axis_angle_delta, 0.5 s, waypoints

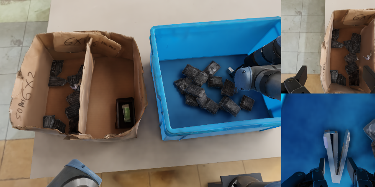R 519 -439 29, 15 10 -98, -52 85 0, 38. L 371 417 425, 48 2 -88, 0 -100 -2, 88. Camera 117 77 836, 38 -7 -92, -8 -100 4

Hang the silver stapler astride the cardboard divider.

right position: 2.9 1.7 -0.4; rotation: -0.36 0.73 -0.58 11.4; gripper: 3.8
